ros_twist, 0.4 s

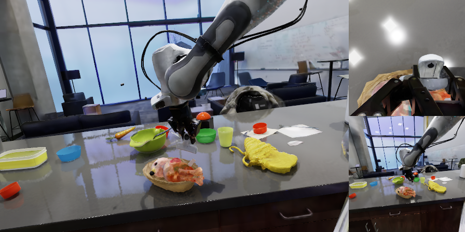R 524 1 146, 7 -29 -96, -99 -14 -3, 32. Camera 27 492 425, 73 -64 -25, -67 -73 -11

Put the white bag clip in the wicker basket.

twist: {linear: {x: -0.004, y: 0.024, z: -0.022}, angular: {x: -0.04, y: 0.06, z: 0.07}}
gripper: {position: 0.000}
